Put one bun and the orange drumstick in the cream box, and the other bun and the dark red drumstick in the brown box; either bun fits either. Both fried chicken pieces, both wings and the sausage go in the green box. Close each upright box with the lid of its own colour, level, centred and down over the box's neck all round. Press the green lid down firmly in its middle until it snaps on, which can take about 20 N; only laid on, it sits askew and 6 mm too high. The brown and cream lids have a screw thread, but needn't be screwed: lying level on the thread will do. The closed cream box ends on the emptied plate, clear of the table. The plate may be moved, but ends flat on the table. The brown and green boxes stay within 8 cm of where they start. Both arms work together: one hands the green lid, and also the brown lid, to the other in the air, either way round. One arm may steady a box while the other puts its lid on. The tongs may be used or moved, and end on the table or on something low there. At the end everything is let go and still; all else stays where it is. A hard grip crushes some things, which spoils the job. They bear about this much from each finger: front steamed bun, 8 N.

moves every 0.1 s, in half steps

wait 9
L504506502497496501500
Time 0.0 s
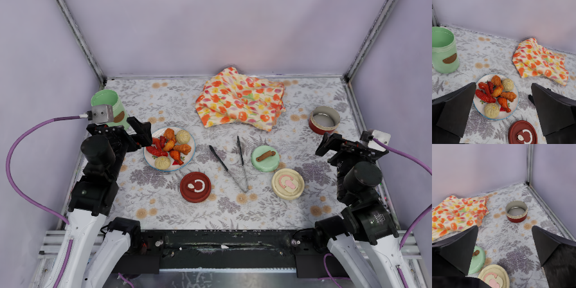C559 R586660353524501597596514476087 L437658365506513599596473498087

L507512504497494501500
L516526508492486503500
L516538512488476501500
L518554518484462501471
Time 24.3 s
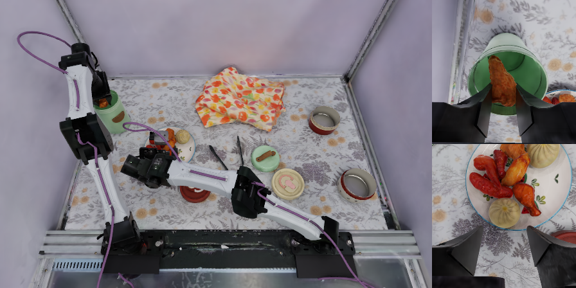C559 R446718362491563577599510503071 L389699418487592536595501532032

R484510546500498509500 L500536518504502497490
R487494531502496510500 L504540515502502496490
R485484517502496510500 L504538511499502497490
R487486505499496506500 L503528512
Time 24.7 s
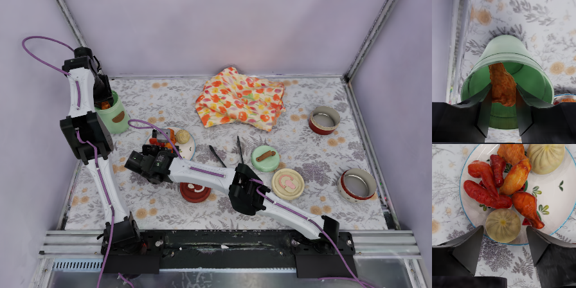C559 R446722367492563578599511502070 L389704419487593535595501532032

R486470502501496507500 L502522510
R485470504499496506500 L503520508
R490480502499496502500 L504518506
R493496501 L504514506499502497514
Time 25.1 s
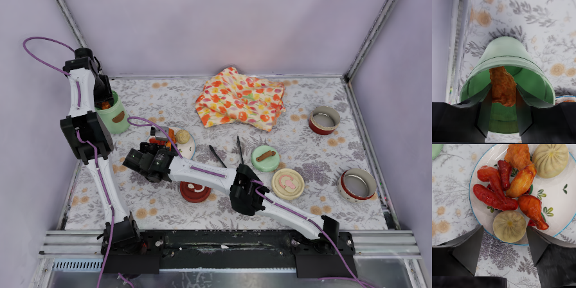C559 R444719368488561578599515503070 L389705419487593535595501532032

R503522499495498496500 L504514506499502497507
R505542498496498494500 L504512506501502498506
R505556498496498494500 L502506505
R505554498495498496500 L500498504
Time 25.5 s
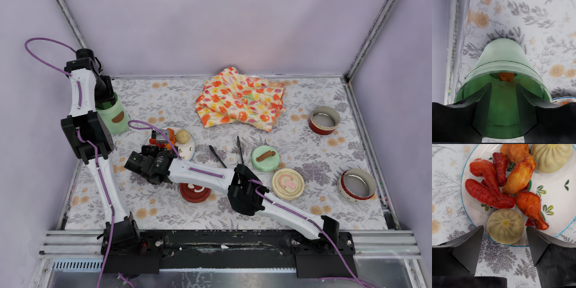C559 R445725367491563577599511503070 L390706420488593536595500531038

R496528503 L501494503
R489504504501498507500 L501472503502500501500
R491498500500496504500 L498450504505500503500
R495498497 L500428500508500506500
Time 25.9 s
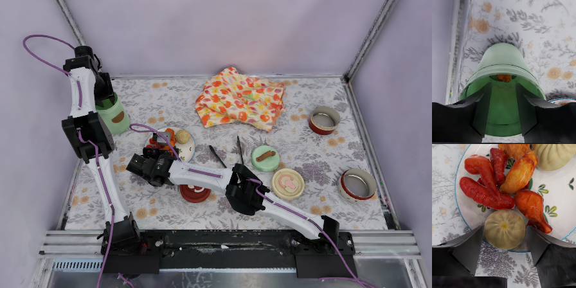C559 R445728368491561578599512503070 L389702423487591539595500531038

R495498496 L502422492508500506500
R498500495 L503432486504500506500
R498498495495498502500 L502442481502498505500
R498500495 L501452480500498504500
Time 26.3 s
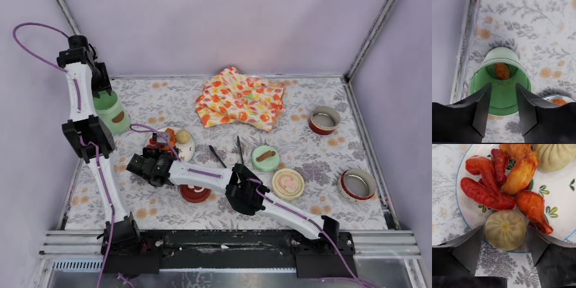C559 R445728368490561579599512503070 L390691424486588546595500530038

R498500495 L501470480497498505500
R498498495 L498476481496498505500
R498498495 L499480484497498505500
R500498496 L498478486
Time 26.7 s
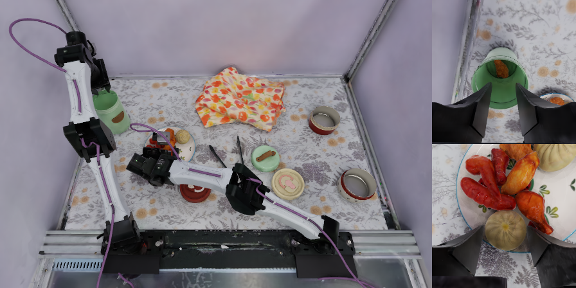C559 R445728368490562578599512503070 L390687424485587547595500530038

R500498496 L498482481496498505500
R500498496 L497480483497498505500
R500498496500500500495 L496484485497498505500
R502498496500500500495 L496490485496498505500
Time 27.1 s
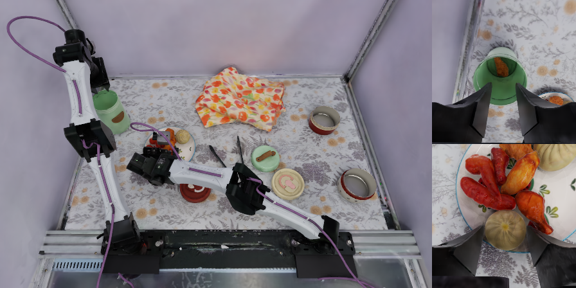C559 R445728368489563577599512504067 L390685423484586548595500530038

R501498498500500500495 L495492487496498505500
R500498500500500500495 L495492488
R501498503502502501495 L495494488
R499498502502502501495 L495498488496498505500
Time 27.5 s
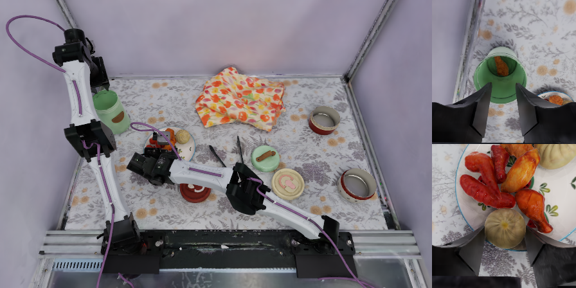C559 R445728368489564576599512504061 L390684423484586548595501530038

R499498502 L495500488494498504500
R500498504 L494498490496498505500
R500496504 L495498491
R500498504 L496498494
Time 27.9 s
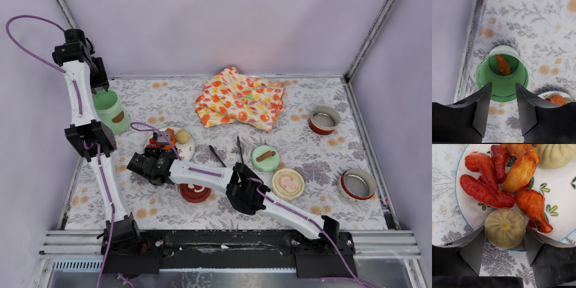C559 R445728368489564576599512504060 L390684422483586547595502531038

L499500497
R499498502 L500500500
R500496504
R501498503
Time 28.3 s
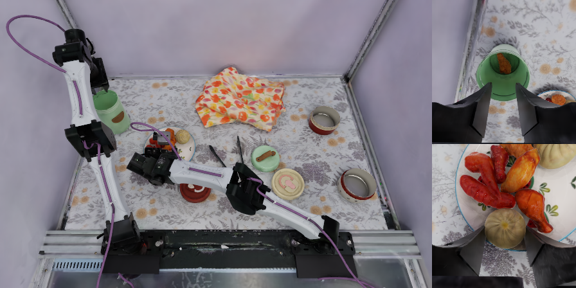C559 R445728368489564576599512504060 L390684421482587546595503531038

R500498504
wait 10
R499498502501500498495 L500496500
R502500501501500498495 L500492500503502499500
R502502501501500498495 L504476500506508501500
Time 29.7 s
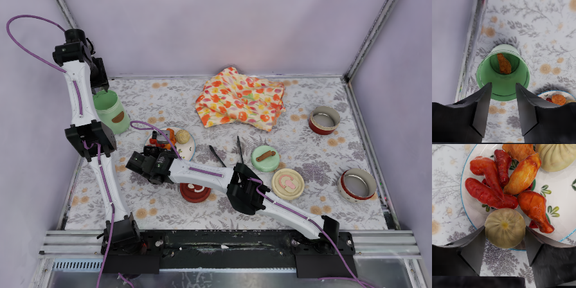C559 R444726368488563577599514504058 L390684421482587547595503531038

R507510499500500496508 L508462497510514503500
R504508500 L522450491513522504500
R504506500 L537436484512528503500
R504506500 L534452481508522502500
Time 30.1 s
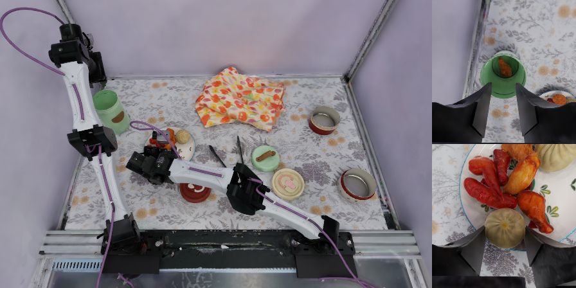C559 R444726368489563577599513503058 L391676422482581555597505524038

R502504501 L528488478495516497500
L520502481493508496500
L511498487496506498500
L509496491
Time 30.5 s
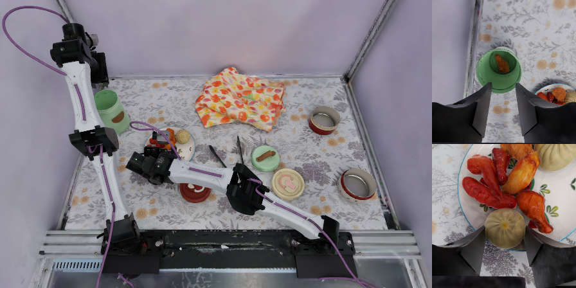C559 R444727368489563577599513503058 L393676421485583554598506519038

L506494492
L507494495
L504492495
L504492497
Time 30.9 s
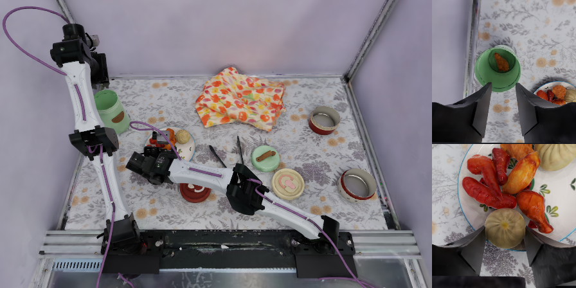C559 R444727368490563577599512503058 L394676420486584553598505517038

L501492498
L501492498
L501492498
L500492500
L500492500
L500492500
L500492500
L500492500
L500492500
L500492500
L498494499
L500496500
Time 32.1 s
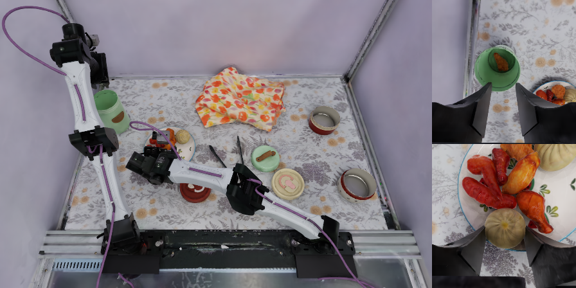C559 R444727368490563577599512503058 L394675420487583553598505517038

L500498500
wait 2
L506502496502502501500
L512500495498504499500
L511500496
L507500495
L505500494
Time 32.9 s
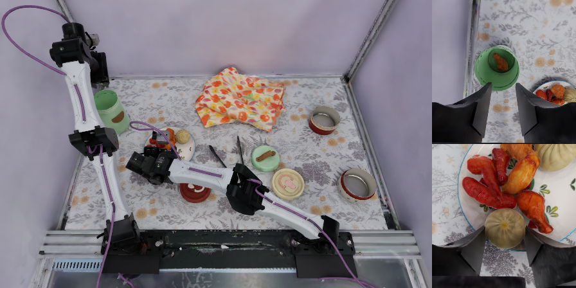C559 R444727368490563577599512503058 L395675420487583554598505517038

L505502494
L504504495
L504504495
L504504495
L503502495
L502502496
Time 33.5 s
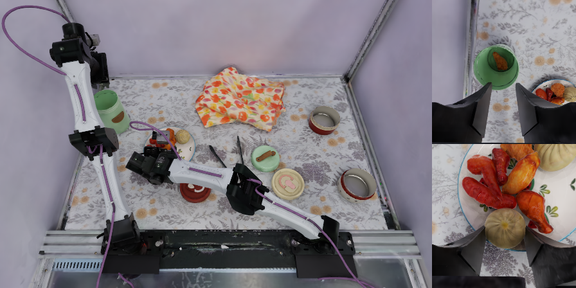C559 R444727368490563577599512503058 L395675419488584553599504516038

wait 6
R500498500
R500496500
R500490500 L506502496502502501500
R500484500 L511500496497504501500
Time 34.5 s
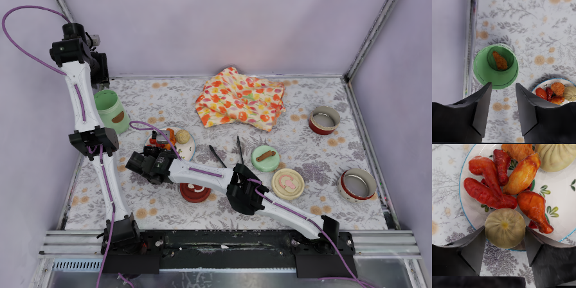C559 R444726368489563577599513503058 L395675419488584553599504516038

R503486499 L509500495
R505494498 L506502496
R508502497 L501504498
R508504497 L498506499
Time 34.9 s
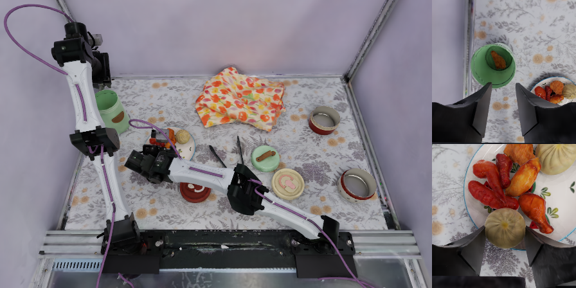C559 R443724368489562577599514503058 L397674419488584553599505514038

R508504497 L500506500
R506502496 L500506500
R506502496
R505502498
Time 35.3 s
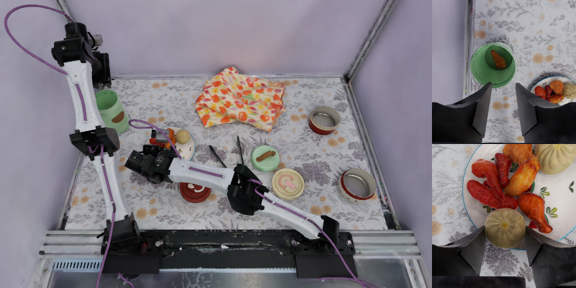C559 R444724368489563577599513503058 L397675419489584553599505514038

R505502498
hold
hold
R498496499
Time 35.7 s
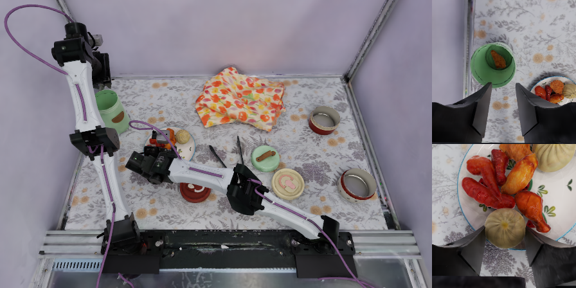C559 R445726368490564577599511503058 L397675419489584552599505514038

R497490501
R496490500
R497490501
R496490500
R497490501
R497490501
R497490501
R496490500
R496490500
R497490501
R496490503
R497492501
R496492500
R496492500 L499500502
R497492501 L500496504
R497492501 L499494506502500501500
R497492501 L502492510504502502500
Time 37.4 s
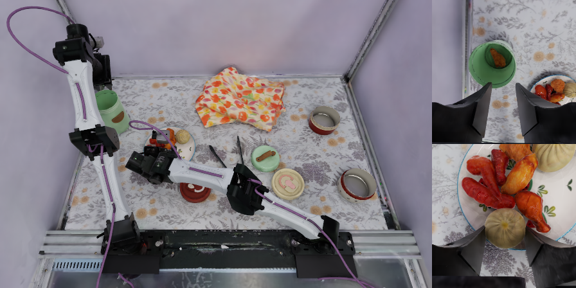C559 R445726368490563577599511503058 L397677419489586550599505514038

R497492501 L503474512510502503500
R497494501 L504468511512504503500
L505470507512504503500
L510472503513506504500
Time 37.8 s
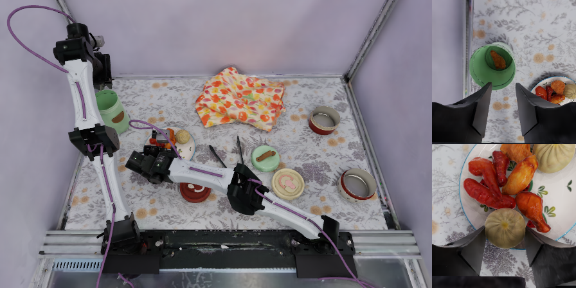C559 R445725368490563577599512503058 L397675420489584553599505513038

L512480497512506503500
L514512489504506502500
L513532482
L513534478503504499500
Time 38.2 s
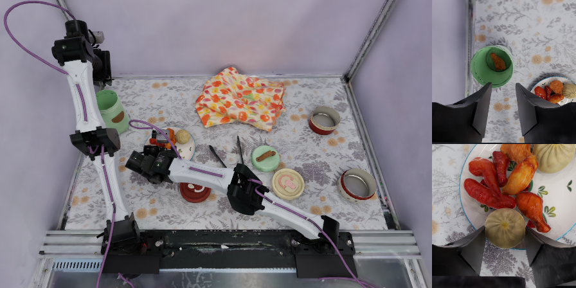C559 R445725368490563577599512503058 L399672419489583555599506511038

L514534476506504501500
L514534476509504500500
L513534478511504501500
L512532479513504502500
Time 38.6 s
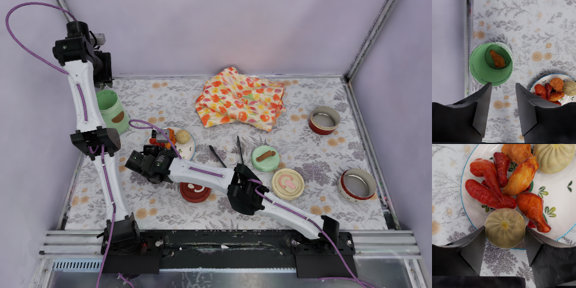C559 R444725368489563577599512503058 L399674418489584553599506510038

L512526479513504502500
L513522478514504503500
L513518478516504503500
L511516477516504503500
L511516477516502503500
L511516477516502503500
L511516477516502503500
L511516477516502503500
L511516477516502503500
L511518478516502503500
L511516477516502503500
L511518477516502503500
L511518477516502503500
L511518477516502503500
L511518477516502503500
L511518478516502503500
L511518478516502503500
L511518477516502503500
L511518477516502503500
L511518477516502503500
L511518477516502503500
L511518477516502503500
L511518478516502503500
L511518477516502503500
L511518477516502503500
R500498500502498501500 L502498496500500500500
R500496500 L502500492496500498500
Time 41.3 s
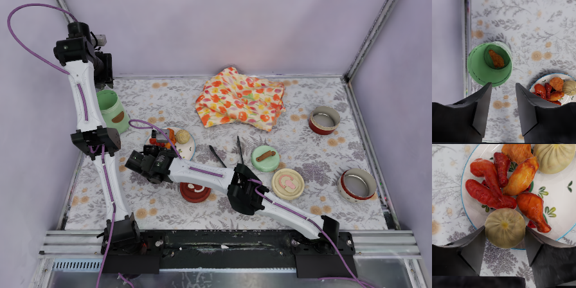C559 R444725368489563577599512504058 L399675418490585552599506510038

R503486499 L504504482492500498500
R502470501 L507510472486500497500
R504448500 L509514458478500496500
R509434500502498505500 L510518447474500494500
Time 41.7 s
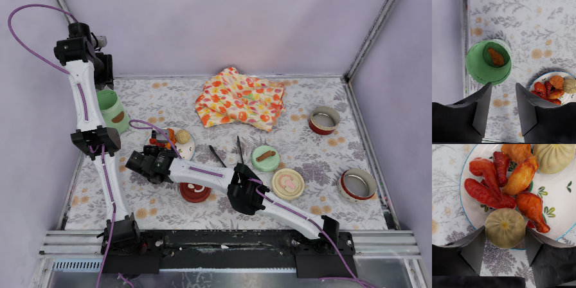C559 R445724368489563577599511504058 L400676417491587549599505509038

R521412497502496505500 L513520437470500494500
R530394497501494507500 L513514437472500493500
R523414498501494507500 L511512445476500495500
R529422501500494509500 L511512445476500495500
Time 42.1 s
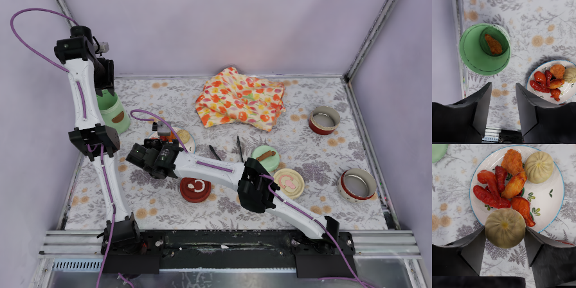C559 R448711366487562577599513507058 L401678412493591542600504509038

R540442500497494505500 L513510446480500495500
R547464499496494500500 L510510447480500495500
R553456497497492505500 L511508454484500497500
R557448497498492508500 L508498475
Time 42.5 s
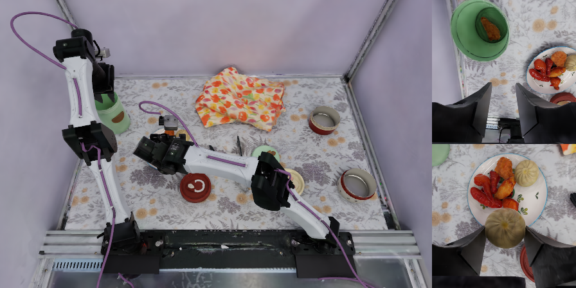C559 R456703365484563576599513510058 L402678405494594533600503509038

R559454493498492508500 L508514475492500498500
R561452494499492511500 L518526469490504497500
R566462492499492511500 L525526472496508500500
R571476490499490506500 L532530471496510500500
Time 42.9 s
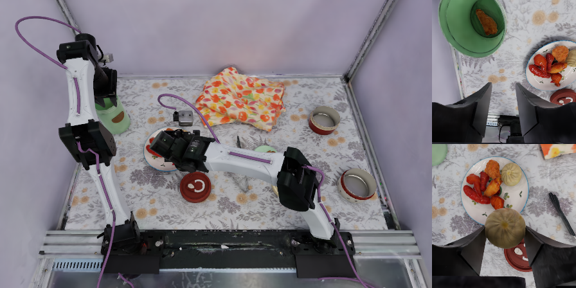C559 R468695363480563575598515513058 L405682402496596529600502507038

R573482491499490506500 L544534473500516500505
R573484491499490506500 L553540477504520502505
R567492490497492505500 L553546474504520502500
R570496489497490505500 L554548475504520502500
